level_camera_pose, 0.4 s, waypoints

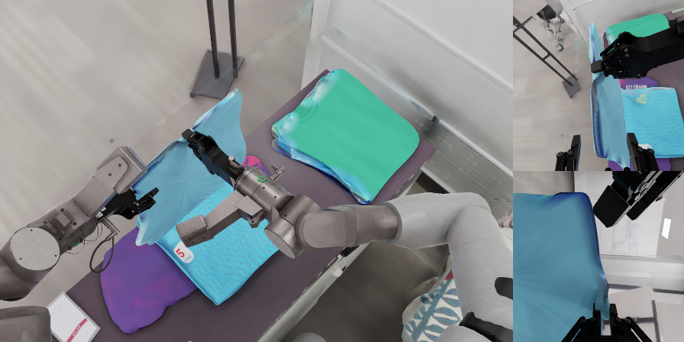R -120 769 452, -71 14 69, -10 -99 10, 10. L -197 752 362, 38 61 70, 68 34 -65, 57. Camera 1195, 0 89 45, 100 0 0
R470692363429514569490401510010 L451688340538561570568534435057

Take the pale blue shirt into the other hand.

R470692363430514570490401510000 L453692345538560570568534435056
